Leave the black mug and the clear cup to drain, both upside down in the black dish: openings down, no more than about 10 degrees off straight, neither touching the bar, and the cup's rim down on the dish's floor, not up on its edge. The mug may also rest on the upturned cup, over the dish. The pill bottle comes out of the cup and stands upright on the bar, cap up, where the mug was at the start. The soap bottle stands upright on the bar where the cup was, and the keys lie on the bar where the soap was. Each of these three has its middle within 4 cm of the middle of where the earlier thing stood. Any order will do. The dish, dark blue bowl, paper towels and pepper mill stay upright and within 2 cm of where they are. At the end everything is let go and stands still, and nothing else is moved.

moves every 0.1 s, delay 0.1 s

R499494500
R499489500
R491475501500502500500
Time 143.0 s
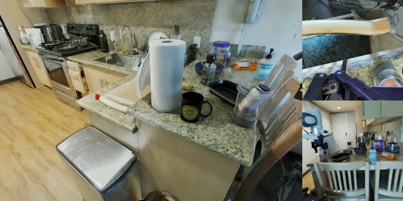C532 R619564355491600498426492433087e685481253

R484462502500503499500
R468448503499507499500
R455441504499509498500
R442446505498512497491
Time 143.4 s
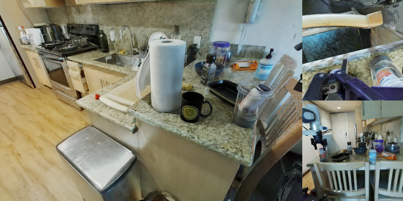C532 R615555356490600500424493436087e684480253

R433453507497513496491
R424469508496514495475
R419481509495515495482
R416495512495515495472
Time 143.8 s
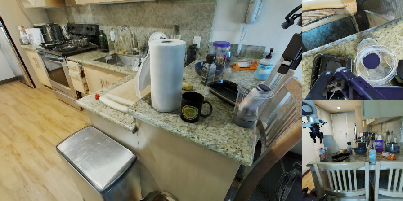C532 R594541356493600504416496447065e675475261

R415505516495515495481
R417515524496514496487
R417522531496513498500
R420529537497512498500
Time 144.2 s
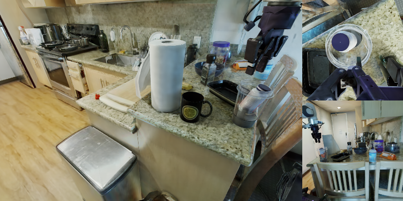C532 R575543358498600502410499457045e663469273

R424533540498512498500
R435533538499511498500
R444533534499509498500
R461526526500506499500
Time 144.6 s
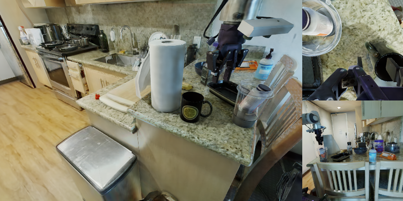C532 R554555367499600500406499467044e647468291

R473519520500504499500
R484508514501503499500
R490500509
R493496507
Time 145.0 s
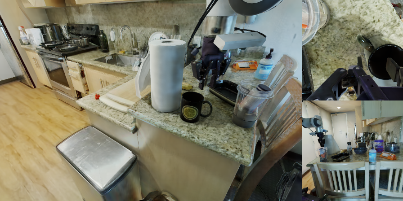C532 R548561370500600498405500470044e641470298

R494495505
R495496505
R496497505
R497498504
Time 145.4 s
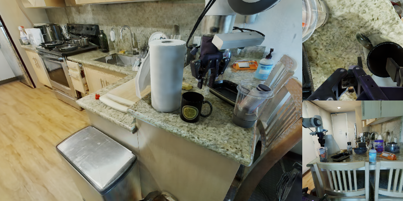C532 R548560371500600499405500470044e641470298

R497500503
R498501502
hold
hold
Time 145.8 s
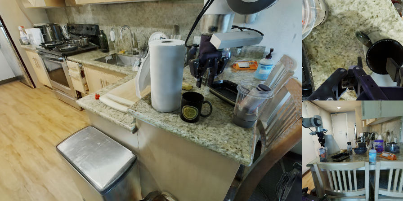C532 R547560372500600500404500471044e640470299

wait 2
R501499499
R501499499
R502499499
R502499499
R502499499
R502502501500498500500
R501506503500495500500
R501512507500491500500
R501519510500487500500
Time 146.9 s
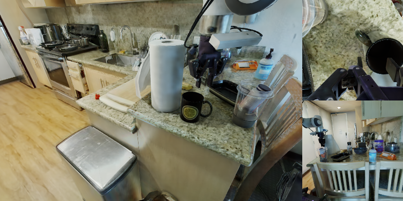C532 R547560372501600500405501470044e640470300

R500523512500487501500
R500525514500487501500
R501525512500490501500
R502524509500493502500
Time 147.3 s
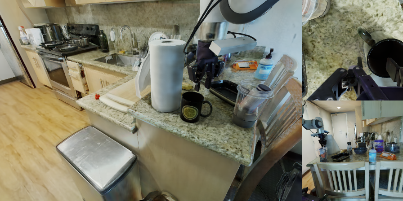C532 R546566374502600499408501460044e638471302

R502524506501495502500
R502525504501496502500
R503524503501497502500
R503523503501497501500
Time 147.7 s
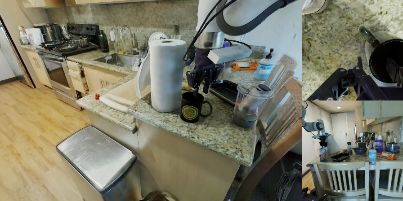C532 R546572375501600499409501458044e636472304

R503519503501497501500
R502515503501497501500
R502510503501498502500
R502506503501498502500
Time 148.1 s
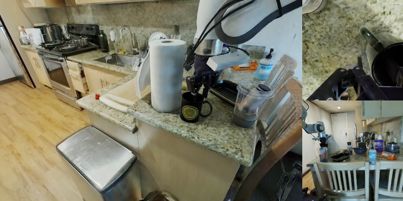C532 R546576375502600499409501458044e636472305

R502503502501498502460
R502502502501498502460
R502502502501498502460
R502502502501498502468
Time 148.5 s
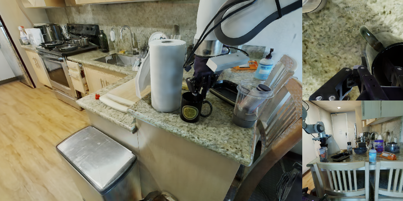C532 R546576375502600499409501458022e635472305

R503502502501498502477
R503502501500498501486
R504502500500498501493
R504502499500499500493
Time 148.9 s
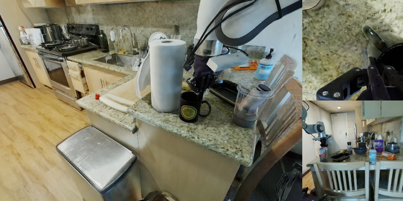C532 R546576376500600500410500456006e636472305

R504497499500500500493
R504492498
R503484498
R501476498
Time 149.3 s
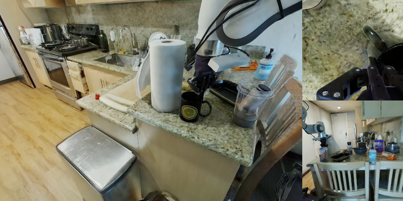C532 R547576376500600501410501456006e636472304

R500472498
R500469497
R499472497
R497477497
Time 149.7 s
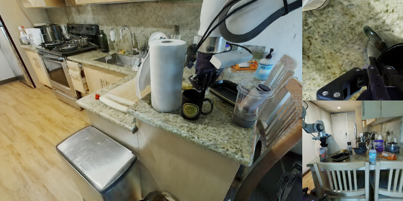C532 R548572376500600502410501456006e637471303

R496481498
R496484498
R496485498
R495485498
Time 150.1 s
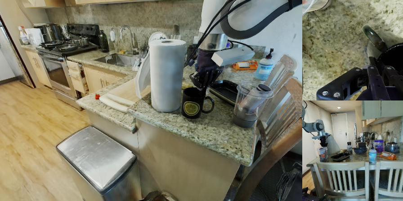C532 R548571376500600502410501456006e638471302

R495487498
R496491498
R497496498
R498500498
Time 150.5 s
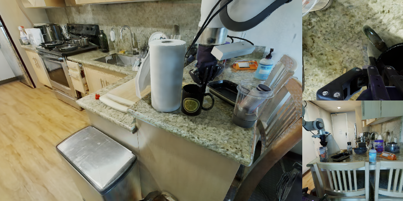C532 R547567376500600501410501456006e638471302

R499502499
R500503500
R500503501
R500503501
R500503501
R500502501
hold
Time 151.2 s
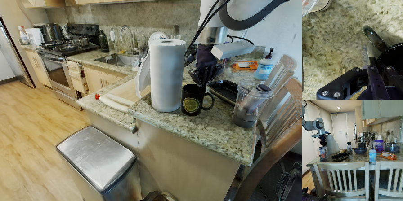C532 R547567376501600500410501456006e638471302

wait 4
R501500497500504501493
R502500493500508501493
R506500483500520500493
R510500473501531500493
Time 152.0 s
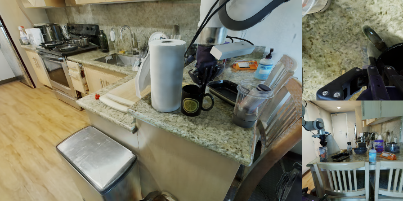C532 R547568375500600499408500461006e638471302

R515500461501541500493
R518498451502548500493
R521497447502551500493
R522497446503553500493
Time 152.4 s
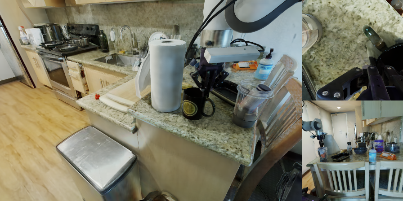C532 R549569364501600497400501503006e641470297

R523499449503553501493
R523501451504553501493
R521507460504545501493
R518512467504538501493
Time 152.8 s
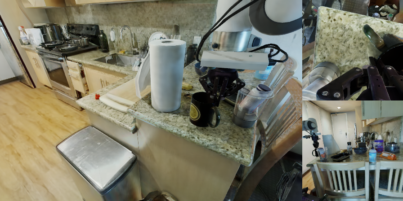C532 R554568350501600497413503550006e647468288

R514517479503526501493
R510520488503517501493
R507517495503510501493
R504513498503506502493
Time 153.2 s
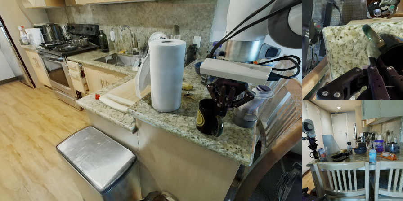C532 R557573345502600498425503566006e650468283

R502507499503505502493
R501503499502504502493
R501501499502503501493
R501501499502503501493
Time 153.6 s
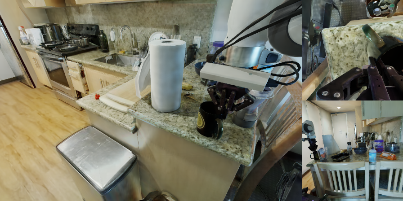C532 R557575345501600498425502567006e650468283

R501501499502503501493
R502501499502503501493
R502500500502502501538
R503499500501501500538
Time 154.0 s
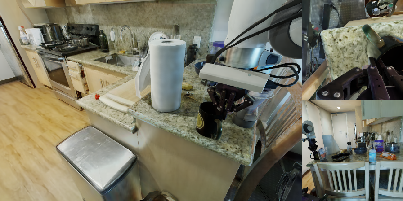C532 R556575345500600499427501568008e651468283

R503499500501500500536
R503501500500500499527
R503505499499500499519
R501505499499500499511
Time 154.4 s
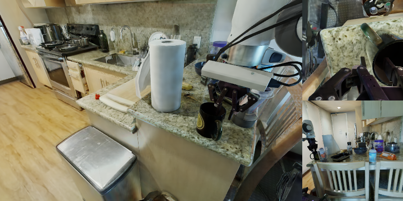C532 R557574345499600501427499569042e652468281

R500504500
R499503500
R498502500
R498502500
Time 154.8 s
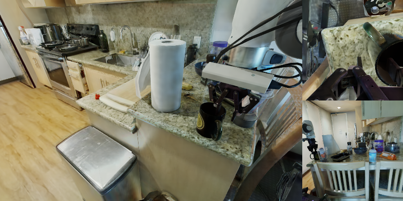C532 R558575345500600500427500569044e652468281

R498501501
R498501501
R497500501
R497500501
R497499501
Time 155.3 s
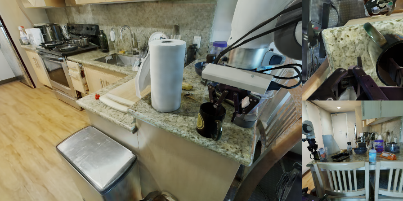C532 R558575344500600500427500569044e651468282

R497498501
R498498501
R499499501
R500499500
R500500500
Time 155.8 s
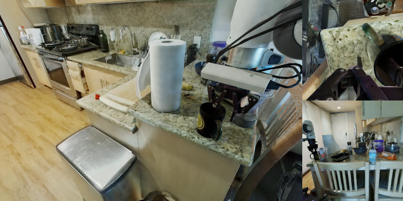C532 R557575345500600500427500569044e651468282

R501494500
R501489500
R507476501500505500500
R514466501500510499500
R528454503501521499500
R538445505502530500500
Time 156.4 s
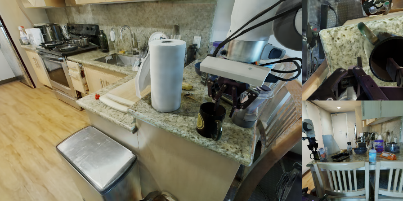C532 R557570346499600501431499573044e652468280

R549440508503539500500
R556439510504544501500
R559444513504547501500
R559449515504549501500
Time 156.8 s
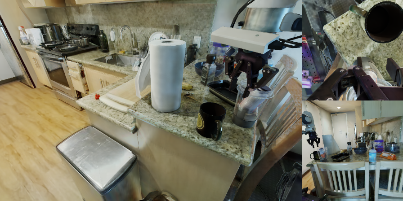C532 R570552352500600505468495595044e659469270

R555465515503548501500
R551478516503546501500
R542497513502538500500
R535512510502532500500
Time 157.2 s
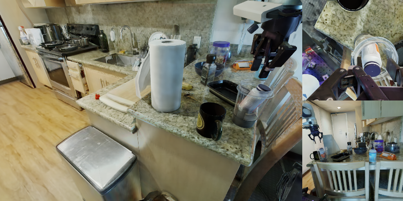C532 R583542359501600509514491599044e661471262

R526523504501521499500
R519528501501513499500
R512524500502507500500
R508519499502504500500
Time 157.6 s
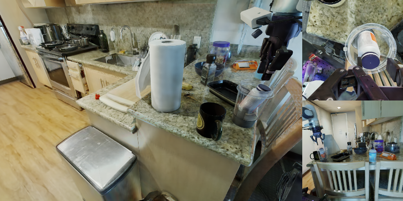C532 R588549361503600508530491595044e660472261

R506511499502503500500
R505506499
R505503499
R505502499
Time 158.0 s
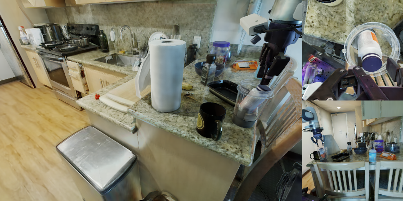C532 R589551361503600508532491594044e659472261

R505502499
R505502498
R504501498
R503500498
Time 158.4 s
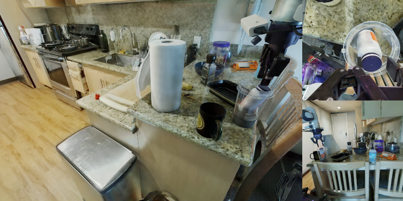C532 R590552361504600509533490594044e660472260

hold
hold
hold
hold
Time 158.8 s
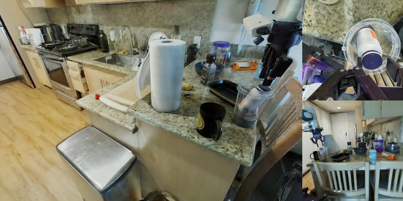C532 R590551360504599510533489594044e660473258

R498501501
R498501501
R498501501
R498501501
R498501501
R498501501
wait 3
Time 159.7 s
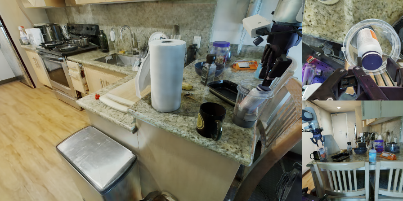C532 R590552361504599510533490594044e660473259

hold
R499498500
R499498500
R500499500500499500500
R501501500
R502505501499497500500
R502508502499496500500
R503513502499495500500
R504516502499495500500
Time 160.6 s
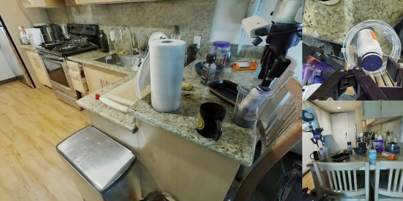C532 R590553361503599509532490594044e660472260

R505518502500496500500
R505519501500496500500
R505518500500497500500
R505516500500497500500
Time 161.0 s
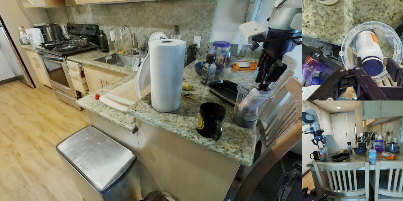C532 R590556362503600509531490595044e659472261

R504513499500497500500
R504510499500497500500
R504507499500497500500
R503506498500497500500
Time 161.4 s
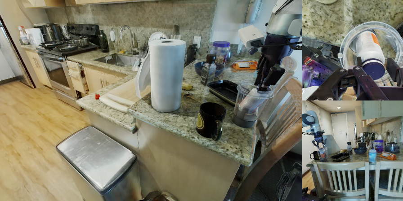C532 R590559362503600509531491595044e659472262

R503505498500497500500
R503505498500497500500
R503504498
R503502498
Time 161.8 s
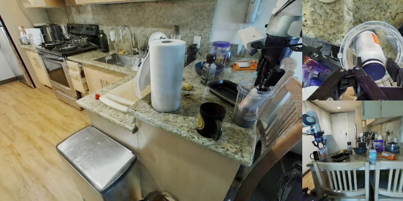C532 R590560362503600509530491595044e659472262

R502500499501499500460
R501498499501499501460
R501497499501500501460
R501497499501500500461
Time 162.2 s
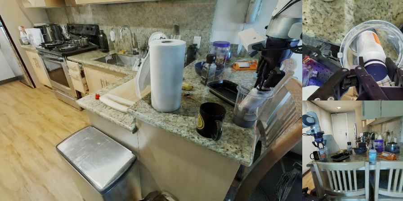C532 R591561362503600509528491595039e659472261

R501497499500500500461
R500498500500500500461
R500495500
R500492499
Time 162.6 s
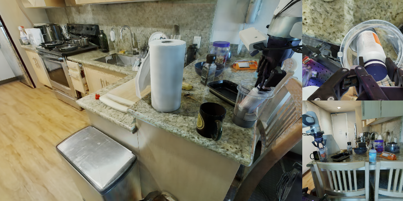C532 R591560362503599510528490595039e659472260

R499480500
R499468500
R497448500
R497433500
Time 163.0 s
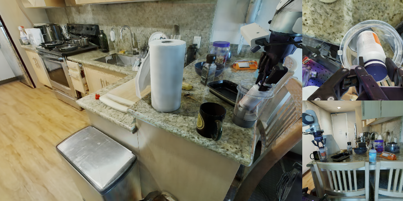C532 R591556362502599511529489595039e660472259

R496426501
R496427502
R498442503498501498490
R500457504498501497490
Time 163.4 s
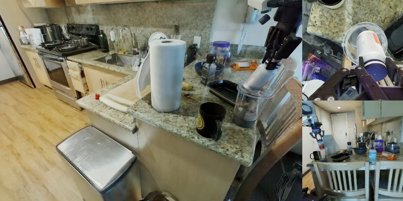C532 R588534361500599512528489595039e661473258

R502476505497501497490
R503488505497501496490
R504495506497501496490
R504497506497501496490
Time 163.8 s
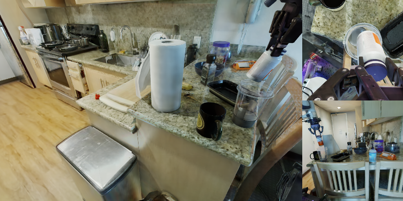C532 R588529361499599512528489595039e661473258

R504497506497501496490
R504496506498501496490
R503496506498501497490
R501498505
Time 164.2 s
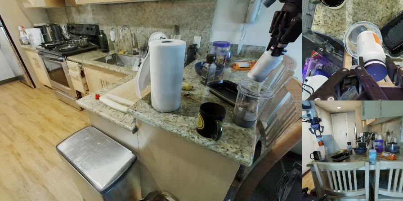C532 R589528362501600510529490595039e660472260

R500499503
hold
hold
R500500498
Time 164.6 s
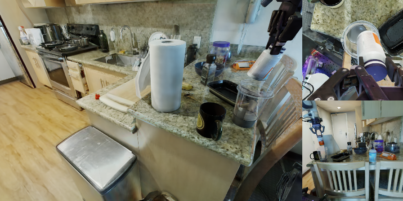C532 R589528363503600508529491595039e659471262

R500500497
R501500498
R501500498
R501500498
R502500498
R502500499
R501501499
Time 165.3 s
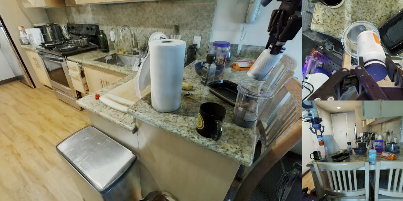C532 R588528363503600509528491595039e659471262

R501502499
R501502499
R501503499
R501502500
